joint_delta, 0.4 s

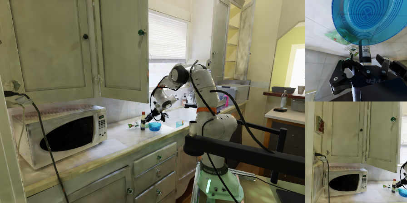R joints -40 24 -4 -112 76 133 -121, 576 -380 78, 72 26 -65, -34 94 0, 88. Camera 8 795 549, 37 -90 -21, -93 -38 0

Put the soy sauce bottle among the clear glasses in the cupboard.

R499496500495500499500501
